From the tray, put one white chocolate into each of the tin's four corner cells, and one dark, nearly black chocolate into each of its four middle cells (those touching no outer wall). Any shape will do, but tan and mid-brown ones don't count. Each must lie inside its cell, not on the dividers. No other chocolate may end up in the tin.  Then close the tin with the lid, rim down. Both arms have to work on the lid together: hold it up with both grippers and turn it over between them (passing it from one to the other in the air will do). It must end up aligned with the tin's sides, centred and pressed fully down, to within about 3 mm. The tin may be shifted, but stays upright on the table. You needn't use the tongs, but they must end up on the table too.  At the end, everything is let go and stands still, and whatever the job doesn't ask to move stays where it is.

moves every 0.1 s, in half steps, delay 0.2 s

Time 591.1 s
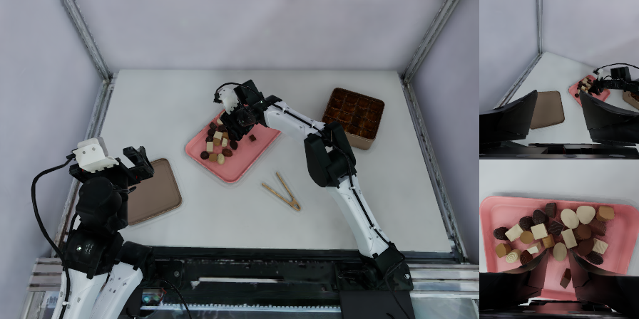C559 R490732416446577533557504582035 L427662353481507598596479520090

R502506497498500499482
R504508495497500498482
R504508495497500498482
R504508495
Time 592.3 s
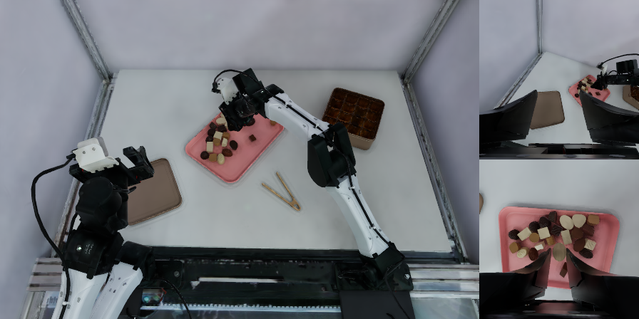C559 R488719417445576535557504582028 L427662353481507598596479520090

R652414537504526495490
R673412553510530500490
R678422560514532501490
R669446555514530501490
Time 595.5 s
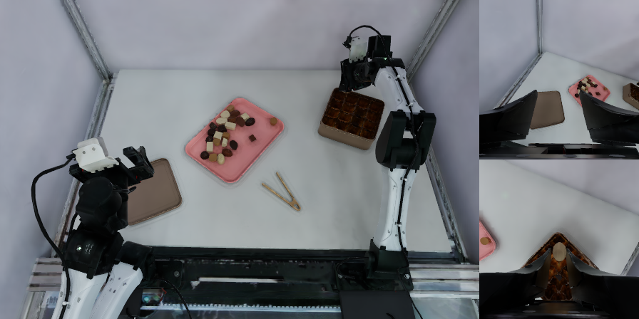C559 R586710447476572565594501534028 L427662353481507598596479520090

R501490498
R500488500
R500486500
R500486500
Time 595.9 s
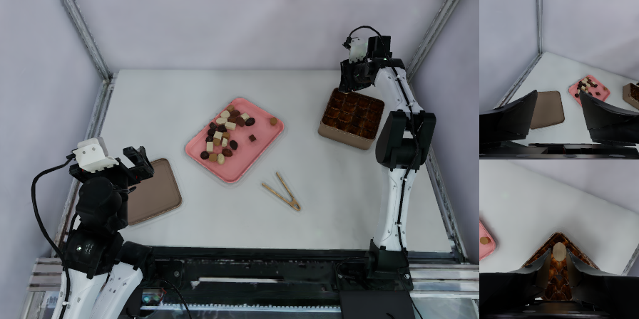C559 R586710447476573564594501534028 L427662353481507598596479520090

R500488500
R500492500
hold
hold
R500504500
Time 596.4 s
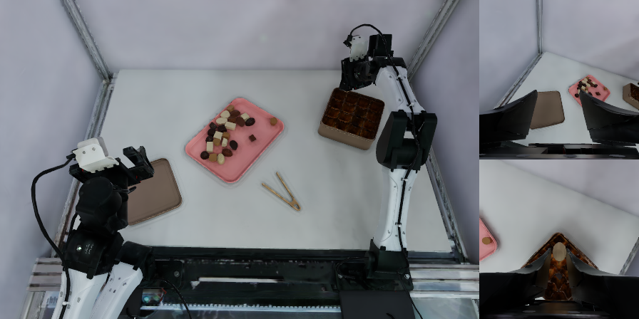C559 R586708447476572565594501534028 L427662353481507598596479520090

R500504500
R495514506498498503490
R492524514498496506490
R490540517500494507490
R487564518496494509490
R489594512492496507490
R491608508491496506490
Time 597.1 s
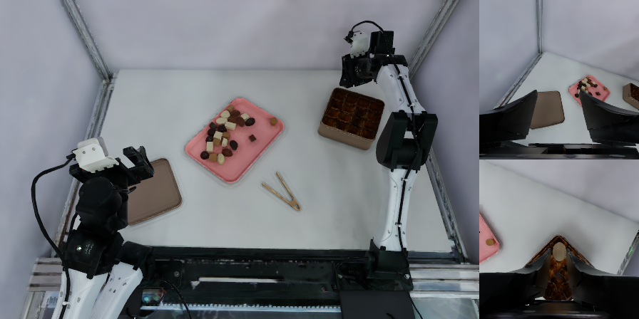C559 R586705448475569567594501535028 L427662353481507598596479520090

R494602505494498505490
R494590505494498505490
R495574506495498504490
R497558508
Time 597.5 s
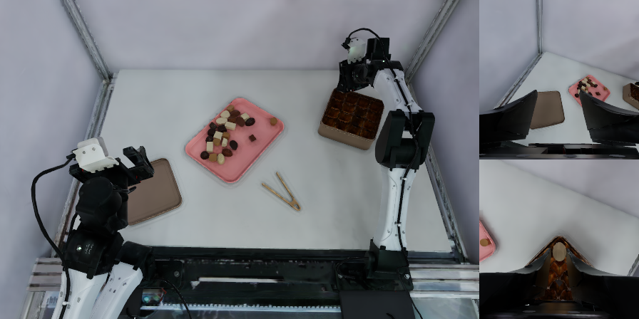C559 R585713448473570566593502536028 L427662353481507598596479520090

R496554505495498504514
R495556504495498504506
R496556502495498504505
R497554500493500502500
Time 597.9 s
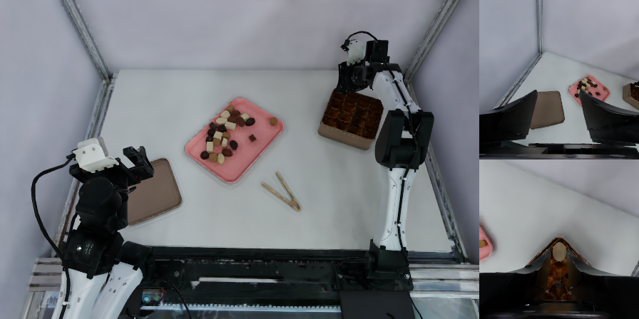C559 R585714449473569567593502536032 L427662353481507598596479520090

R498542496493500502500
R500518497
hold
R500466503507500500500
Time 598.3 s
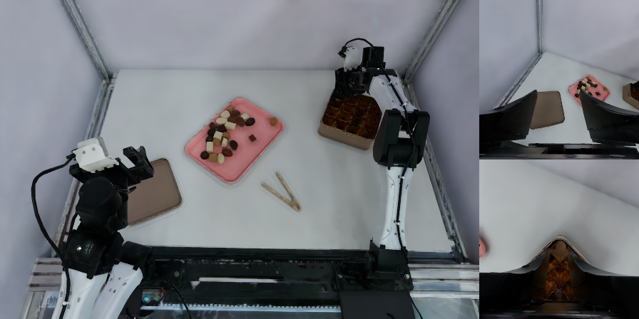C559 R584722449472571564593504536034 L427662353481507598596479520090

R500442503510500500500
R499412504516500499500
R499380504521500498500
R455374493522486501500
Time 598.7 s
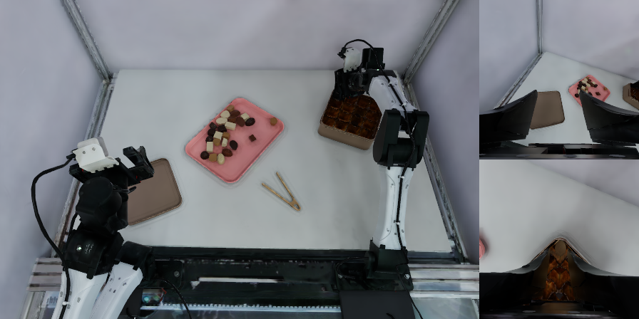C559 R584722449471571564593505537033 L427662353481507598596479520090

R412376481524470505500
R361402468521454506500
R326430458518442506500
R313448456515436506500
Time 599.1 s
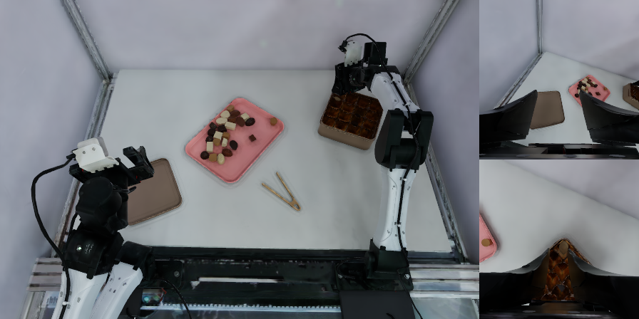C559 R579713448467567566591504541033 L427662353481507598596479520090

R318454455515434506500
R328448455518436506500
R337450454518436506500
R335452453515436506500
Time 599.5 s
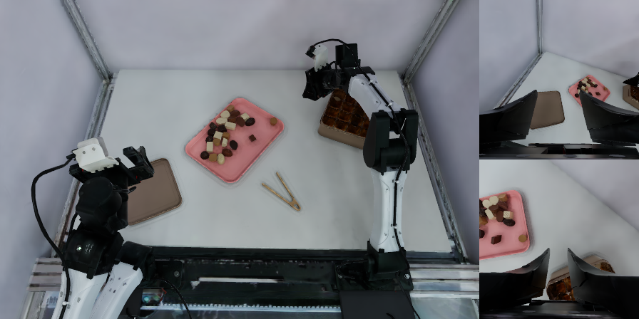C559 R551711442445563555574506567033 L427662353481507598596479520090

R331456452514436508500
R338486452511438506500
R351528445502442501500
R387572450495454496507
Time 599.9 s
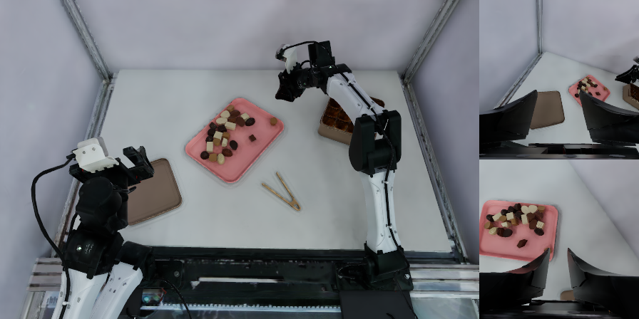C559 R525704437428556541551502586033 L427662353481507598596479520090

R419594458493464492507
R451586468494476491506
R467566480498482493500
R483526490501488496500
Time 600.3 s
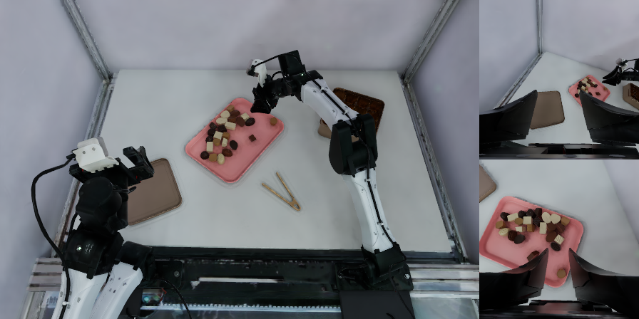C559 R506716430421557523530503595039 L427662353481507598596479520090

R492498497504492498500
R492482497504494501500
R494480495503494500500
R494482495
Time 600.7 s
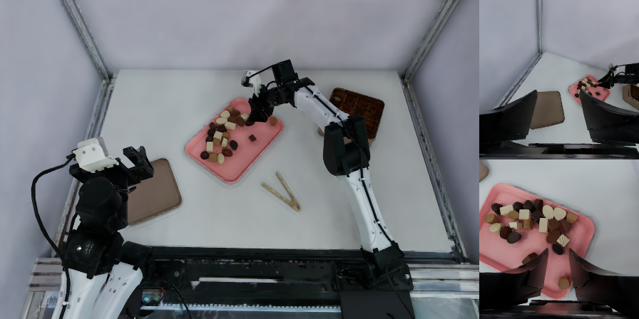C559 R504724429422559519526503596040 L427662353481507598596479520090

R494482495
R495488494
R496500489
R497504490
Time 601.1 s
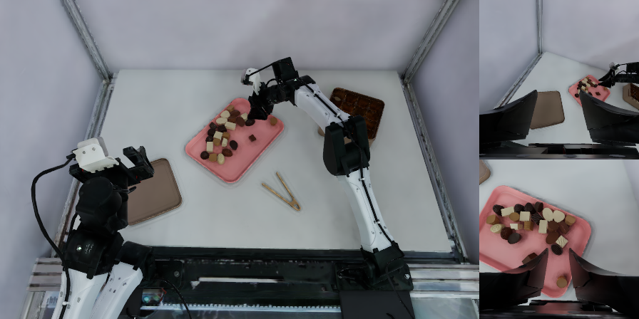C559 R504721430421558520525501597040 L427662353481507598596479520090

R499502494
hold
hold
hold
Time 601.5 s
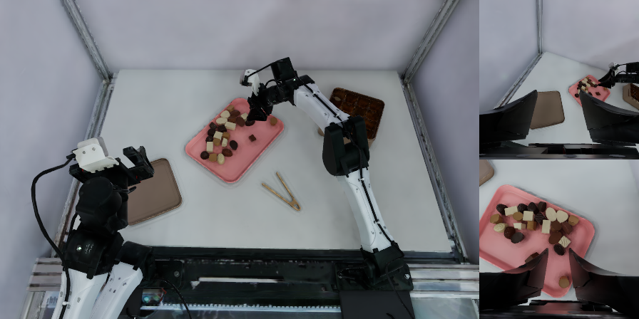C559 R503722428421559518524502597040 L427662353481507598596479520090

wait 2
R500504503
R500508503
R499516504
R498522503
R498532503
R498542503
R500552500
R500558500
R500554500
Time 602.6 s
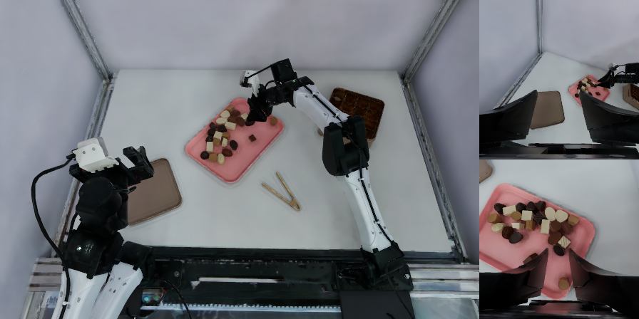C559 R503724429421559518524502597040 L427662353481507598596479520090

R499546502
R498530503
R498520503
R499516502
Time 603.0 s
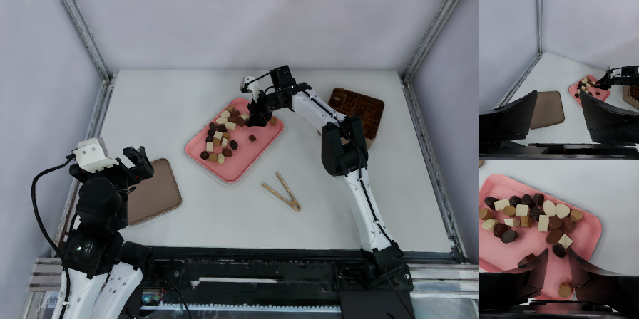C559 R503730428421559517524503597040 L427662353481507598596479520090

R499514502
R500514500
R501514498
R501512498
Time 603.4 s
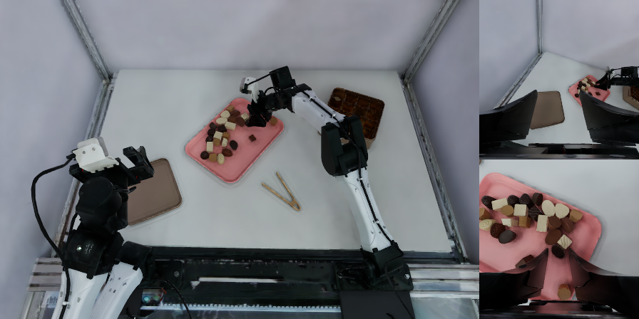C559 R503730429421559518524502597040 L427662353481507598596479520090

R500508500
hold
hold
hold
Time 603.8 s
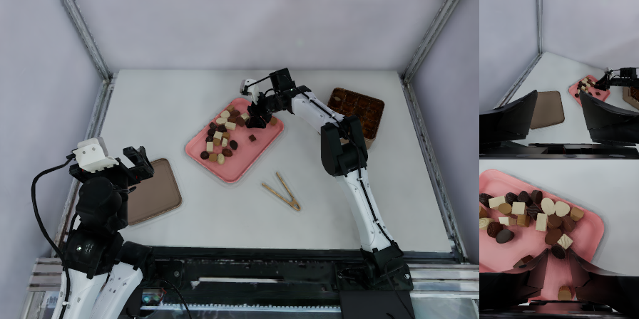C559 R503732429421559518524502597040 L427662353481507598596479520090

hold
R500498500499500502469
R500498500499500502469
R500498500499500502477
R500498500500500500480
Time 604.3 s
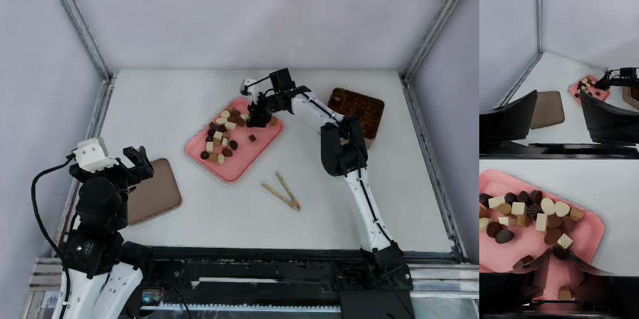C559 R503732429421559518523502597031 L427662353481507598596479520090

R500498500500500500480
R500498500500502500480
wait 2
R500474500
R502450501
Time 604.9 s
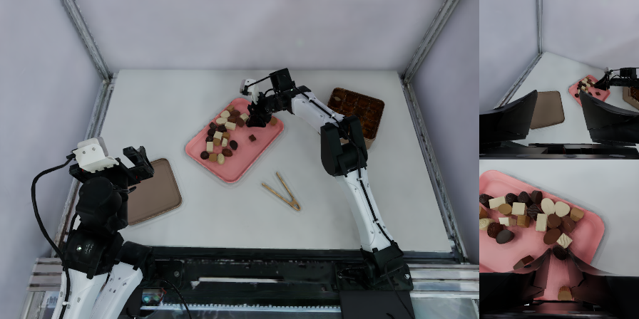C559 R503732429421558518524502597030 L427662353481507598596479520090

R500418500
R502386501
R526362499
R552354494502502501490
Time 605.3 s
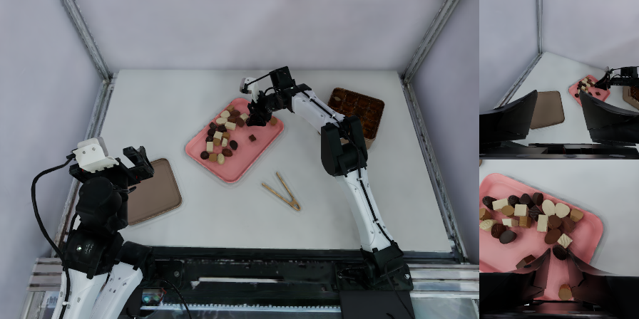C559 R503729429421559518524503597030 L427662353481507598596479520090

R598374484498506499490
R636376485500508497490
R667390488503510492490
R677414488504510488490
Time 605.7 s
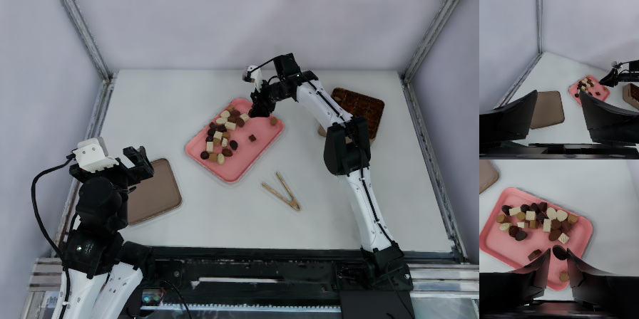C559 R508717428421559517525505597030 L427662353481507598596479520090

R673448478500506483490
R664470469496504479490
R661476466494504478490
R664472466494504478490
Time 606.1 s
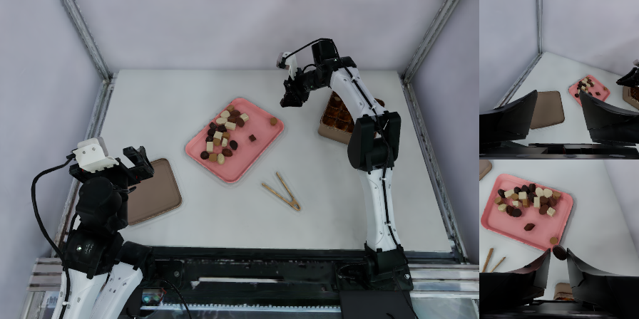C559 R534708430426563524534504594030 L427662353481507598596479520090

R669464470498504476490
R672458475501504476490
R658480474499504474490
R643512470494504478490
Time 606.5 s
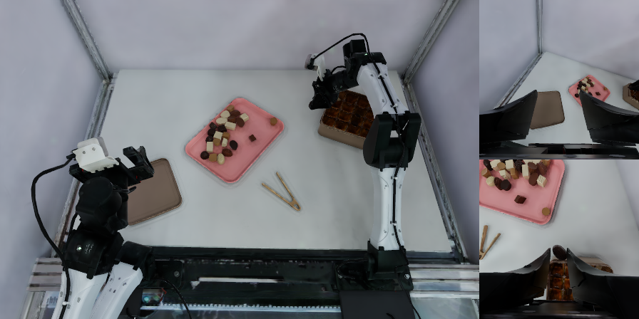C559 R558707428432569525538505592030 L427662353481507598596479520090

R608544466487500480490
R582552472488498483490
R548538476490496487490
R529516482494496491490
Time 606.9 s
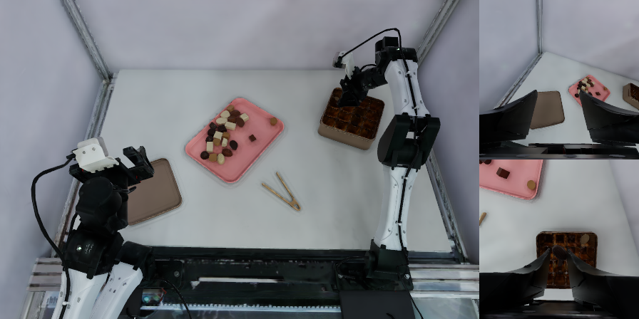C559 R579707427438573528542501591030 L427662353481507598596479520090

R515504484496496492490
R515500484496498495490
R515500484495500494490
R513500482495500494490
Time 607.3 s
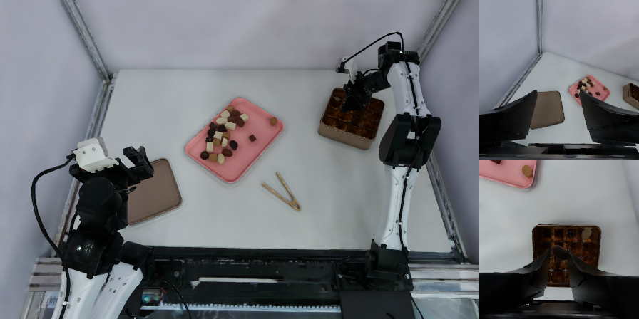C559 R581710426439575526541501591030 L427662353481507598596479520090

R512500484496500495490
R510498487
R509492492
R506482499
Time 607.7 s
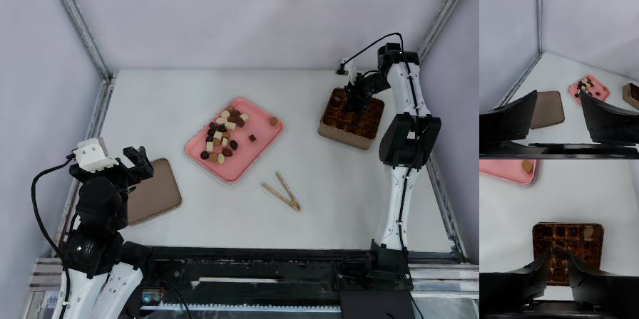C559 R582712425441577524541503591030 L427662353481507598596479520090

R500478503
R498480503
R498480503
R498482503
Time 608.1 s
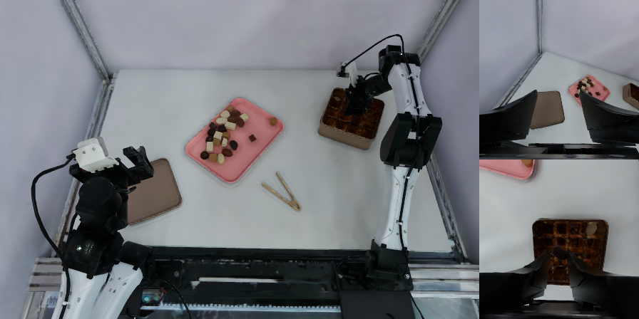C559 R584713424441578523541504591030 L427662353481507598596479520090

R496490502
hold
R496506502
R496506502
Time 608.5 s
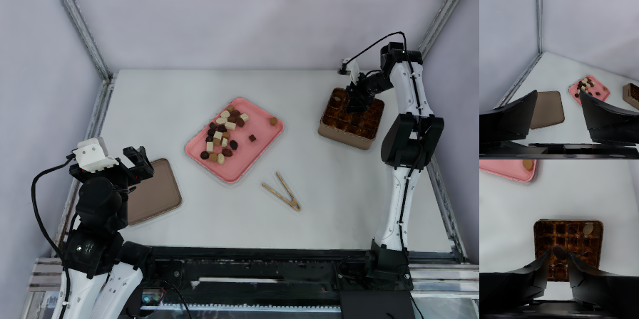C559 R584710424442577525541501591030 L427662353481507598596479520090

R497506500
R499506502
R499506502
R498504503
R498504503
R498504503
